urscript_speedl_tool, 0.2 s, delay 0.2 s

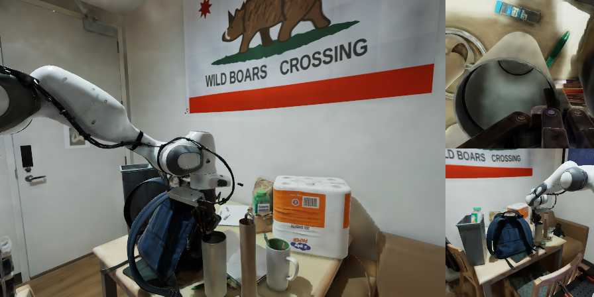R -60 367 676, 2 100 -2, -72 3 70, 4. Camera 567, 0 11 99, 100 2 0

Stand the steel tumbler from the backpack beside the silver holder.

speedl(in_tool([-0.006, -0.005, 0.029, 0.00, 0.00, 0.00]), a=5)
rq_move(255)
